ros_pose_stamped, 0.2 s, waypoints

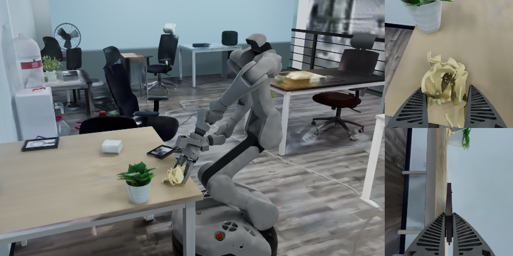R 292 -139 7, 98 21 0, 0 0 100, 15. L 381 244 26, 46 7 -88, 15 -99 0, 99. Base. Camera 832 1706 846, -32 -88 -34, -94 34 0
right_pose: {position: {x: 0.2924, y: -0.1389, z: 0.0069}, orientation: {x: 0.445, y: 0.550, z: 0.549, w: 0.446}}
right_gripper: {position: 0.0154}
left_pose: {position: {x: 0.3813, y: 0.2440, z: 0.0260}, orientation: {x: -0.967, y: -0.075, z: -0.242, w: 0.019}}
left_gripper: {position: 0.0985}
base: {forward: 0.0000, left: 0.0000, turn_left: 0.000}

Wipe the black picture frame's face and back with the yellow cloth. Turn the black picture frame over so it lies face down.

right_pose: {position: {x: 0.2924, y: -0.1389, z: 0.0071}, orientation: {x: 0.445, y: 0.550, z: 0.549, w: 0.445}}
right_gripper: {position: 0.0000}
left_pose: {position: {x: 0.3806, y: 0.2450, z: 0.0253}, orientation: {x: -0.967, y: -0.075, z: -0.241, w: 0.020}}
left_gripper: {position: 0.0902}
base: {forward: -0.0002, left: 0.0000, turn_left: 0.000}
